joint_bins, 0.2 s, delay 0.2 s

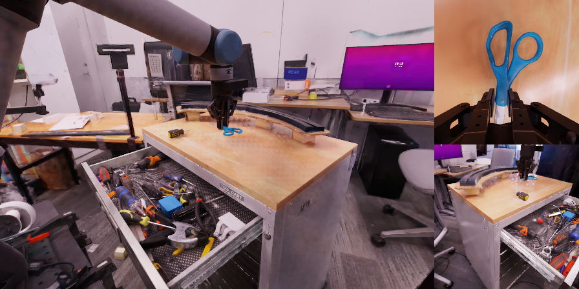R joints -184 -62 84 -112 -90 84, 672 86 57, 0 0 -100, -100 -4 0, 17. Camera 188 -482 294, 58 72 -39, 77 -64 -3

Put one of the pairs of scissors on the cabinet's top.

128 129 129 126 128 128 103
